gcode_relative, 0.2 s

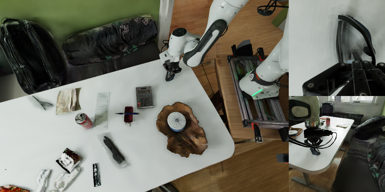R 482 -105 13, -3 3 -100, -91 42 3, 0. Camera 630 518 878, 3 -45 -89, -100 -6 0

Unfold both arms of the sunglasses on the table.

G91 G1 X-3.5 Y2.5 Z0.0 A-0.3 B-0.3 C-0.2 S0.2
